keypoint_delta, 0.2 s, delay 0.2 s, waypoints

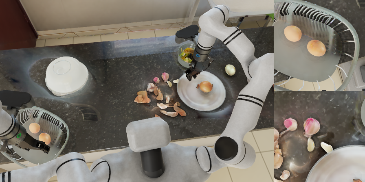R 243 781 547, 0 100 0, 85 0 52, 22. L -338 728 213, 0 100 0, 99 0 -14, 62. Camera 883, 0 85 52, 100 0 0

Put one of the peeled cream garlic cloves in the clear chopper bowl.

R455501502503500503496500497 L500500500501499501501499501
